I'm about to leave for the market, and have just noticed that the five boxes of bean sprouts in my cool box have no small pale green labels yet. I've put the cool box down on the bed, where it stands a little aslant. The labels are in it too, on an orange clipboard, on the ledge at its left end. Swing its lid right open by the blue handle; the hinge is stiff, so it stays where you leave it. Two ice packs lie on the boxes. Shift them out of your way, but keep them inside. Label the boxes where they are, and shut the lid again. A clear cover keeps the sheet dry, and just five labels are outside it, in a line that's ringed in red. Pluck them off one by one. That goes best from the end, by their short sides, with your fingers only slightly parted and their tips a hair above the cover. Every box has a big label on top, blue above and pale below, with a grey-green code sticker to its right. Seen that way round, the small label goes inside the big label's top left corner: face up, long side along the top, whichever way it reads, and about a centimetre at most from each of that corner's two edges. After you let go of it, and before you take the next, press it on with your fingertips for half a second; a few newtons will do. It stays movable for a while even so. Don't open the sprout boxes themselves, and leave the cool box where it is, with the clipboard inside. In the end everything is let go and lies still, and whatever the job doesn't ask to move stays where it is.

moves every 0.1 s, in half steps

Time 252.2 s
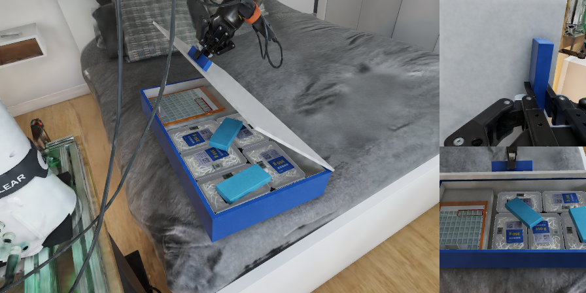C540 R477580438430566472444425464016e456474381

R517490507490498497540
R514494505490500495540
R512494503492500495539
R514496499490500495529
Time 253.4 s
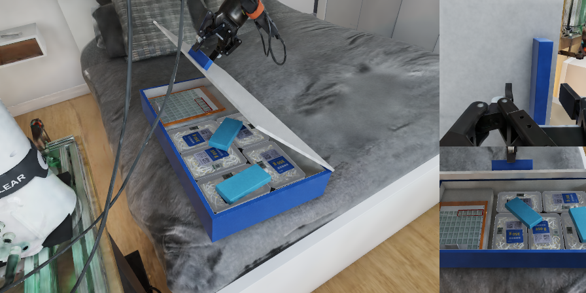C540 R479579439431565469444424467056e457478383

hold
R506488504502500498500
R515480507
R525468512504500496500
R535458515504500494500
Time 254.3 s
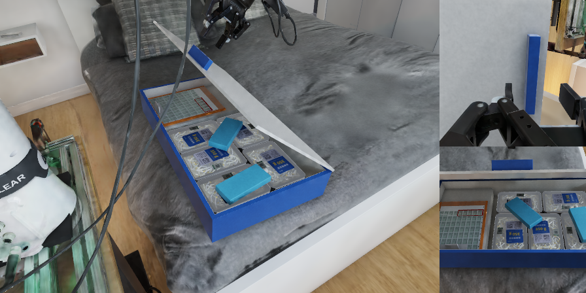C540 R486570442436571471438430464056e455475382

R449436470513496457500
R424432454514496449500
R405434437517496442460
R394440426519498440460
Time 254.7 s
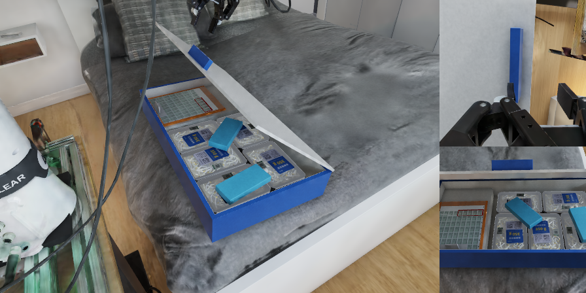C540 R481560443456586474425449458047e442457373

R387478415527502442460
R382520405534504443460
R380560399538506447468
R375590392538508449479
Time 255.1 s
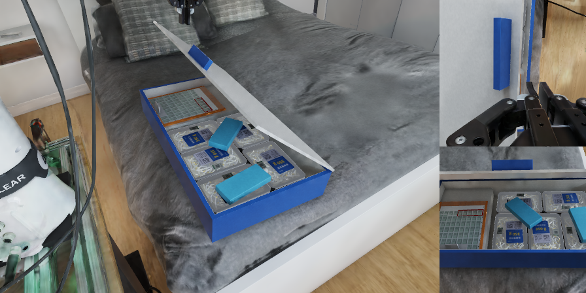C540 R470557439482598491414480453006e424440355

R385608395540508453489
R402610407544506452500
R447602438547504456500
R483596465549502460500
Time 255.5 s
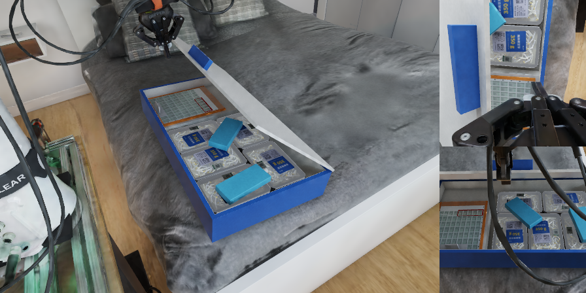C540 R458574431504599512411509454000e415436345

R524592494540500469500
R553596516530500478500
R569576531521500486500
R578560542515502493500e570540597
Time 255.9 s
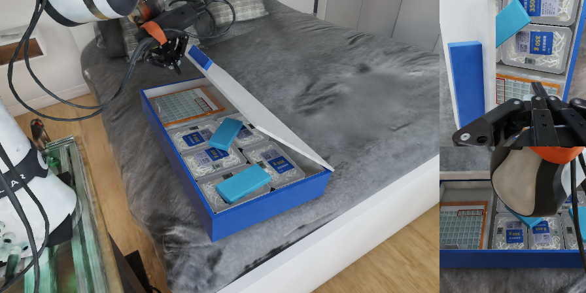C540 R465585430516595525414526457000e421439351

R587510553511500493500
R589462561509500493500
R603422564507498491500
R621400561503498492500
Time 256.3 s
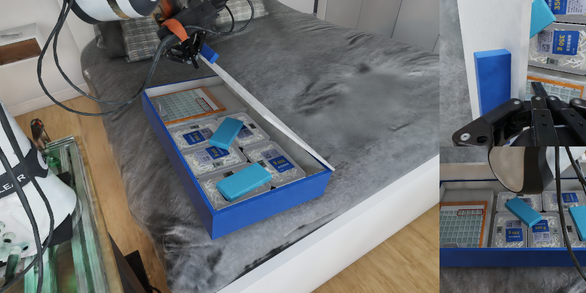C540 R477583438519594528414529459000e427441356

R640394565499498492500
R646400569
R646416573498498498500
R646434575496498500500
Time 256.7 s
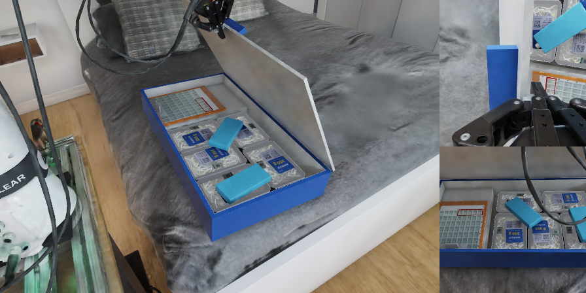C540 R497567446522594525414531459000e428441355

R651452580
R655464586496498502500
R660480592
R664492595498498502500
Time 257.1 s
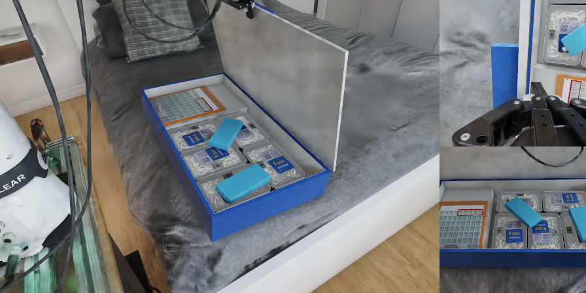C540 R518561456522595522414529459000e438447361

R664506595498498502500
R662516595498498504500
R643524587
R627528578498496504500
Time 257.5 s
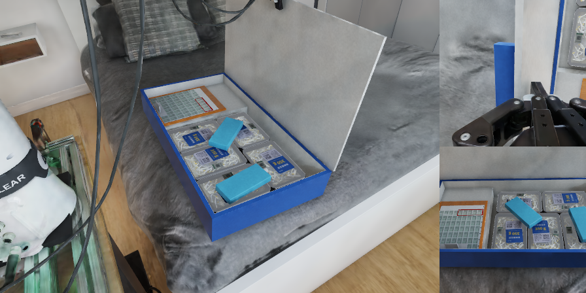C540 R538561466521596519413527459000e449459370

R595526563
R572520548
R547512534
R528506524
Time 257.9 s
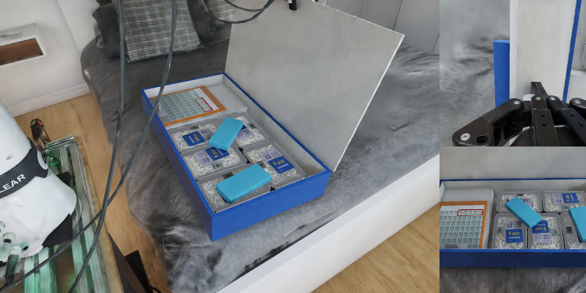C540 R547564471520596518412526459000e456469376

R517502515
R509500511
R505498508
R502500506
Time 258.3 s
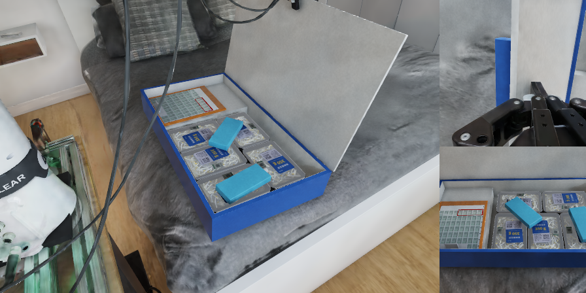C540 R549564473520596518413526458000e457471376

hold
hold
hold
hold
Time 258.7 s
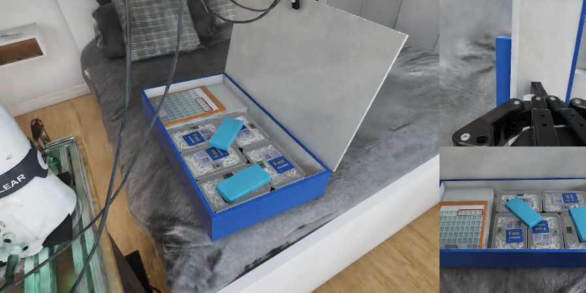C540 R549564473520596519413526458000e458471376

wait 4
R489496489
R480490480
R454478448
R429464417
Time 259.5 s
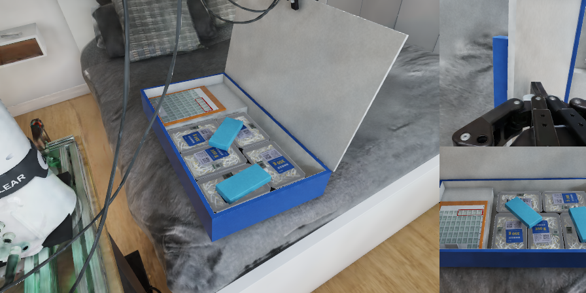C540 R548564472519596520413526458000e457469375

R417450366494500506540
R410440323489500515540
R427442287484498525540
R441452266476498532540
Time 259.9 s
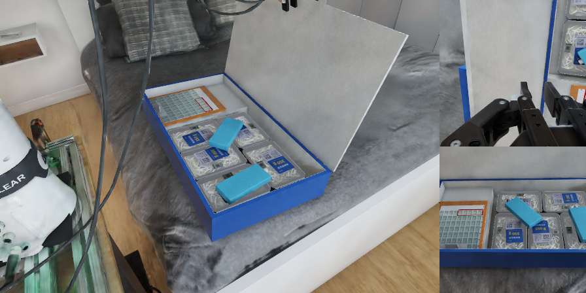C540 R541558452511598516412517456028e451457365

R456462271475498536540
R465472288477498536540
R470480326480498532540
R472484356484500525536
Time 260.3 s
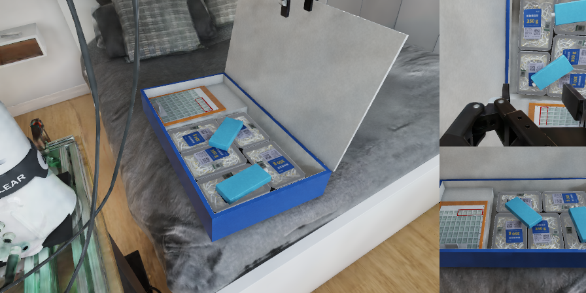C540 R539554423494600505411496454066e449451355

R476488398487500519527
R476488428489500513517
R480488455493500507507
R484488473494500504500
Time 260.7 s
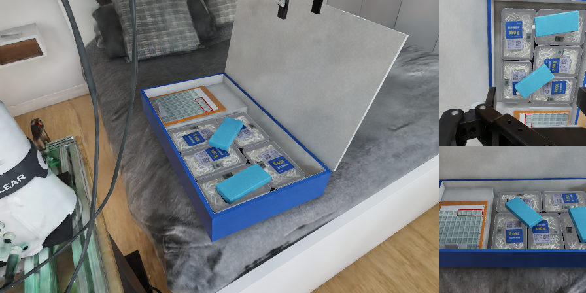C540 R538554414487599501412489454088e449450353

R486488479
R488488481
R491488483
R491486483
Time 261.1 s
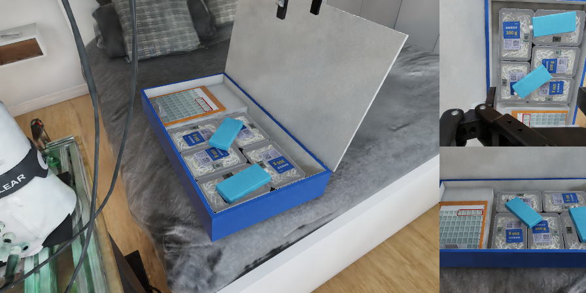C540 R537553413486599500412488454088e449450353

R493488485
R493490489
R493496493
R494502496
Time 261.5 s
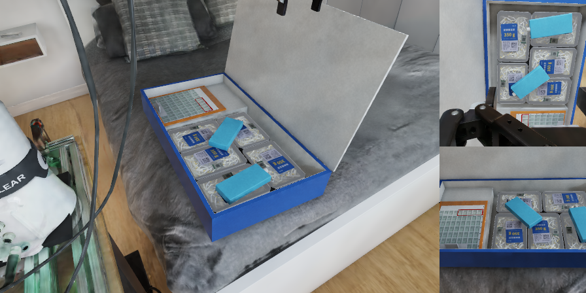C540 R537551411486599500412487454088e448449353

R494506498
R496506500
R498504500
hold
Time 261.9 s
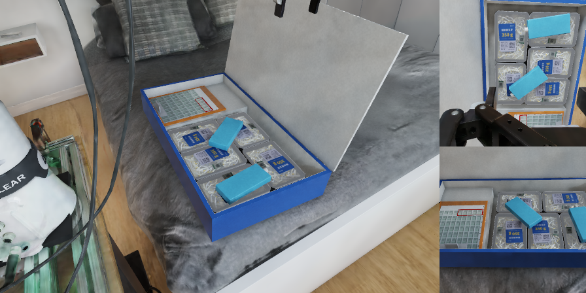C540 R536552411485599499412486454088e448449353

hold
R504500500
R504500502
R504502502
R504502502
R504502502
R504502502
hold
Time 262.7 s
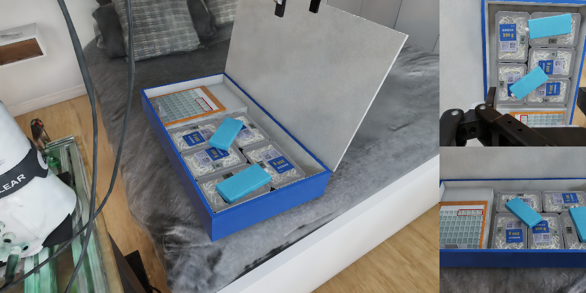C540 R536552411486599499412487454088e447449353

hold
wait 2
R496512496500508498500
R491524491498514498500
R474556478496532500500
